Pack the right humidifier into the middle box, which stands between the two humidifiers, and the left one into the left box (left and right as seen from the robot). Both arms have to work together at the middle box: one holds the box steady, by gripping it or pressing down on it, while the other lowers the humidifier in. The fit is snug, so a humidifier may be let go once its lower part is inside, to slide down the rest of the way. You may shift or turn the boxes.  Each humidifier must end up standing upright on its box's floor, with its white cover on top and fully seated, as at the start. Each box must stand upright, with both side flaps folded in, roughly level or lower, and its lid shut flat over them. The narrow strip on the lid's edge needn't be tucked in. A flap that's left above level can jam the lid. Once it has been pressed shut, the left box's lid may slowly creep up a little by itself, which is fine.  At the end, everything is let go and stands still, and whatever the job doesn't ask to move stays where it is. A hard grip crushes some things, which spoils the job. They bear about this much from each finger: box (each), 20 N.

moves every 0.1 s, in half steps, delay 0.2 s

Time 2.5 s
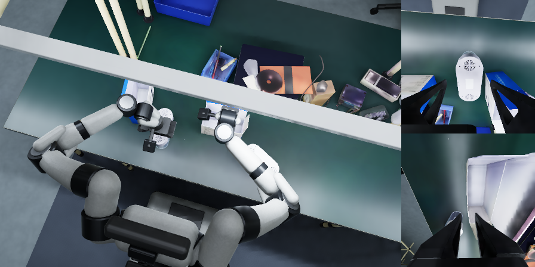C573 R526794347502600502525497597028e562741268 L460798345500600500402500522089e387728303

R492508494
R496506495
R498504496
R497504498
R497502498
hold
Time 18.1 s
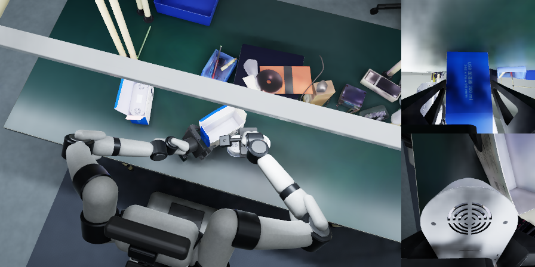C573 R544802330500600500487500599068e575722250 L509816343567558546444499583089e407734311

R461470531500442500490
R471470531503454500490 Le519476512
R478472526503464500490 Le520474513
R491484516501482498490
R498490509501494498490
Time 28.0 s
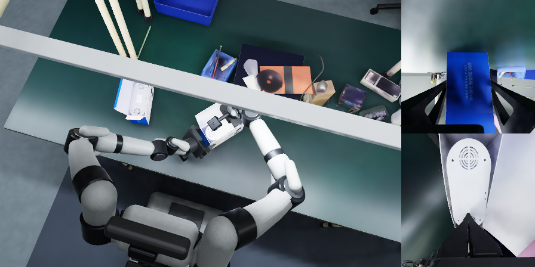C573 R533804358501600500446500584000e561726275 L510815344567558547443499582080e410730313

R502512504
R502510501
R502512501
R503512502
R502512501
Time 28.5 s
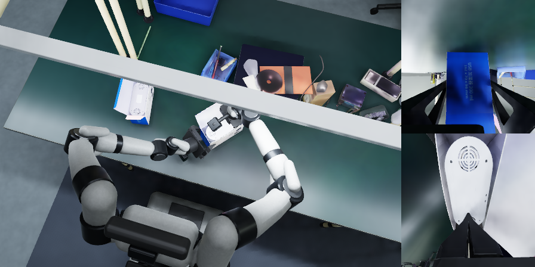C573 R533805358501600500447500584000e561727275 L510815344567558547443499582080e410730313

R502506501
R502504501
R502504501
R502504501
R502504501
R502504501
R503504500
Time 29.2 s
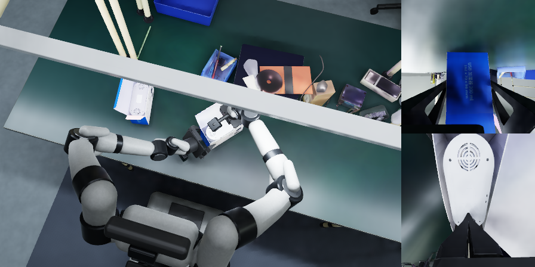C573 R533806358501600500446500584000e561727275 L510815344567558547443499582080e410730313

R500500500
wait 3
R509476504508500506500 L497500500500500500514
R518452509517502511500 L500500500500500500510
R542424517525506514500 L482480487500500500507
R555412524526508515500 L465462473
R574438538518504509500 L441446472498494499500e457430487
R585474544506500502500e494512515 L425440480496486499500e449422478
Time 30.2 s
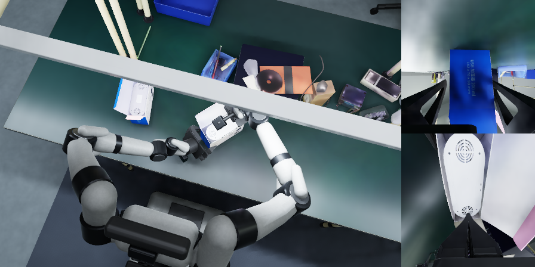C573 R539795361491598515449483584000e565725271 L509811340568557546444501583089e407726312

R556520532e483534522 L423440509482460497500
R519554512 L424448538470436493500
R471548483 L424458548464426491500
R449514474 L425460546464426491500
R446496472 L426462542463426489500
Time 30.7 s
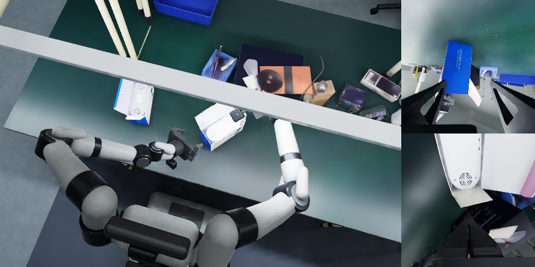C573 R549799367490598517450480584000e565726271 L491799342551565556418518554089e395713307

R450502470 L427462540463428489500
R463520469 L424466540462428491500
R468534473e504526485 L423468539462426491500
R482540484e500530490 L423476539462426491500
R488538489 L422484536462428491500
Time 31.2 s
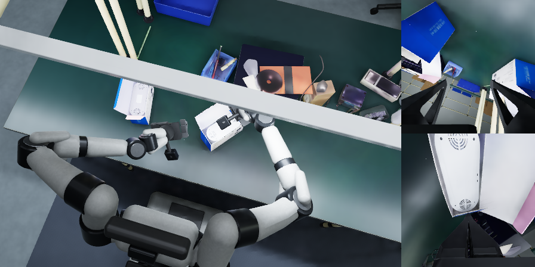C573 R537801361490598518449479584000e567728268 L473789352520581554407533485089e388707301

R497518498 L418494538462428491500
R497504500 L415500539462428491500
R491478496 L411508541462426491500
R483452489 L411510541462428491500
R478440486 L418510538462432491500
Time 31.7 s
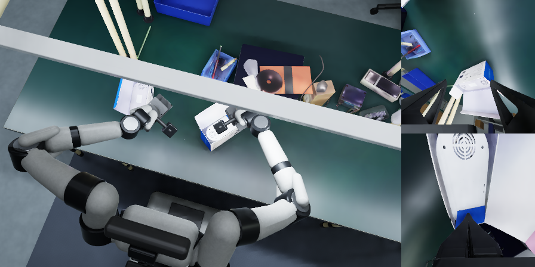C573 R536805359490598518450479584000e567731266 L454787362501595530441525423089e386705300

R486436489 L423508535463434492500
R497464490 L446508524470448493500
R500488493e505502494 L462506517478462493500
R502500494e501508496 L482506507488480496500
R502502494 L496504502496492499500e499514502
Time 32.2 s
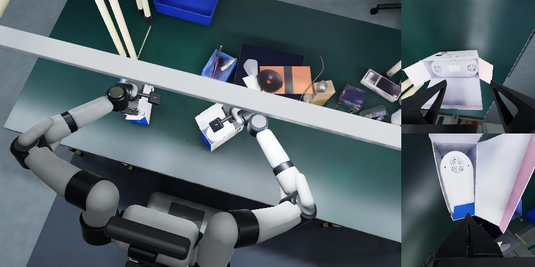C573 R532794358490598519449478583000e569727265 L436788371499600503488502401089e386707302

R502498497 L504502498
R503496500 L502502497
hold
hold
hold
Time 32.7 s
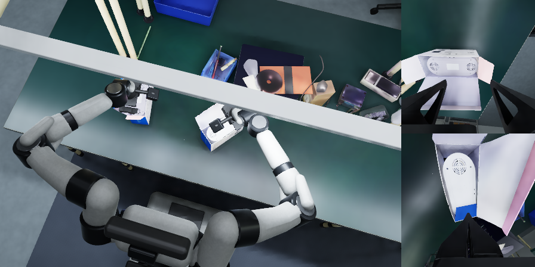C573 R532795357490598518450479584000e569727264 L435788371500600500491500400089e386709303

R475494483502500497500 L494510475500504500500
R451492465504500495500 L488520453500506500500
R419494441503498492500 L484542458
R412494433506498489500 L486562469
R405490430506498489500 L497554498
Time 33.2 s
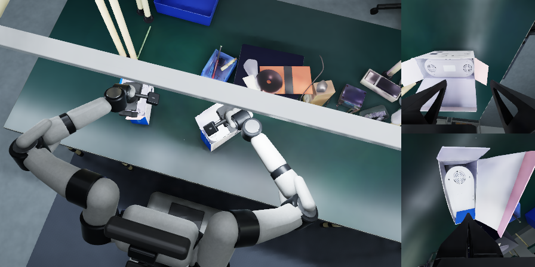C573 R523793351493598521449479584000e569727262 L434791366500600502489502401089e385709302

R407486434507498488500e492522501 L503540520
R418504446506498492500e484532508 L509510544
R417524450 L513486555
R470542477 L513484565
R513536510 L515494566
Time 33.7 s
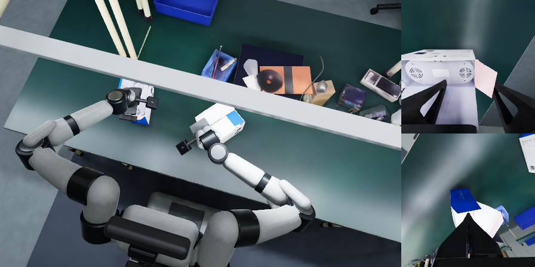C573 R501793336501597526446478581000e568730262 L433799370499600499490499401089e387715304

R545522534 L514518551
R559514538 L515534536
R553524530 L511538518
R545540524 L506540505
R523548510 L506524502
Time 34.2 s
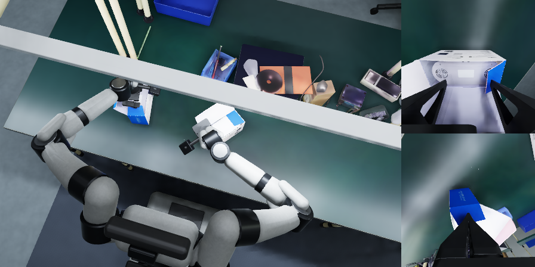C573 R510797343502596527446478581000e568732261 L435802382499600500490500401089e393720309

R512546507 L502508504
R500526503 L504474518
R496512502 L505448529
R498474506497500498500 L509424554
R500446510495500496500 L510416576
